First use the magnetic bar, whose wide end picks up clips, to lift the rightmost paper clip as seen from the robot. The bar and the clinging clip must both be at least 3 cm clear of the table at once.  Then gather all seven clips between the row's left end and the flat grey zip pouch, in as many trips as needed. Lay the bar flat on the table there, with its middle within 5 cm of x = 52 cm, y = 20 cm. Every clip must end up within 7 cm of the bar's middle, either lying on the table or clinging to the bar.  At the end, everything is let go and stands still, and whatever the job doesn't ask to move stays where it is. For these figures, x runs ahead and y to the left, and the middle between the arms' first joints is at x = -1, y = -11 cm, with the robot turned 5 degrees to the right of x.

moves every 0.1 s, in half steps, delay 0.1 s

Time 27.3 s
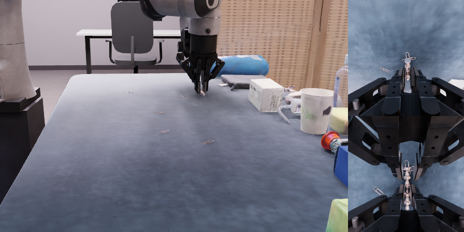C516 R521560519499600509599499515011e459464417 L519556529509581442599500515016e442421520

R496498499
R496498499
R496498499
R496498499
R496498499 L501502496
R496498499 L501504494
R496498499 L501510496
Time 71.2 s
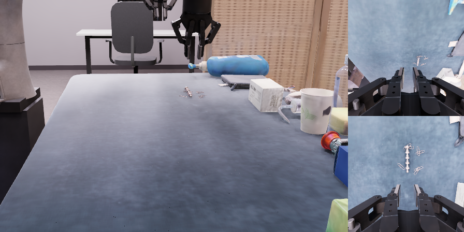C516 R514533505497599515599501514024e458434398 L488511580508580441599500515016e422411526

R504500503
R504498503
R504498503
R504498503
hold
hold
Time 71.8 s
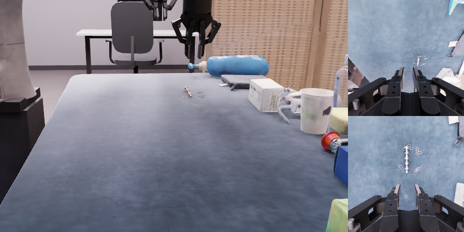C516 R515533505498599515599500514024e458434399 L488511580508580441599501515016e422411526

hold
hold
hold
hold
hold
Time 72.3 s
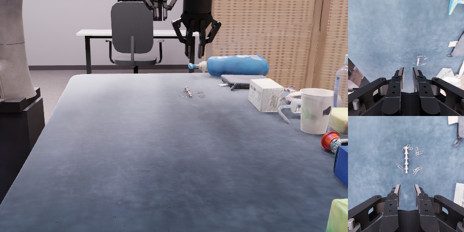C516 R515533506498599515599500514024e458434399 L488511580508580441599501515016e422411526

hold
hold
hold
hold
hold
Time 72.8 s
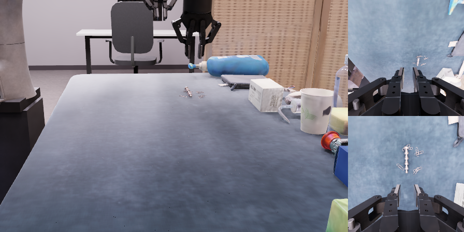C516 R515533506498599515599500514024e458434399 L488511580508580441599501515016e422411526

hold
hold
hold
hold
hold
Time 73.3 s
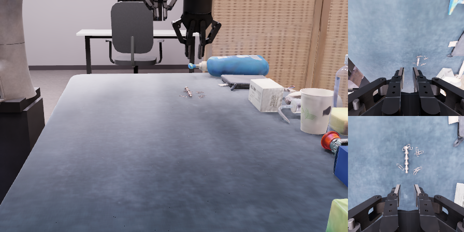C516 R515533505497599515599500514024e458434399 L488511580508580441599501515016e422411526

done
